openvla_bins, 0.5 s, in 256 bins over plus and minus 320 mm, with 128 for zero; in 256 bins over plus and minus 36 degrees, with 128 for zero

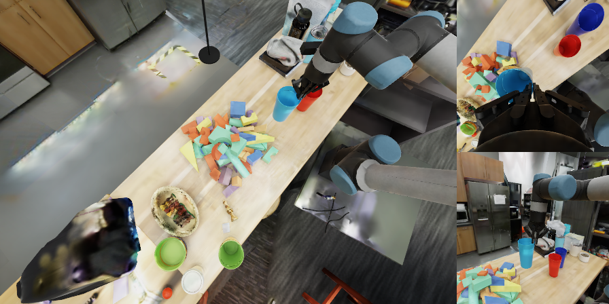R 262 -206 701, -7 31 95, 99 -10 11, 3. Camera 917, 0 -30 -95

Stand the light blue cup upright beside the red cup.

153 127 142 128 136 154 0
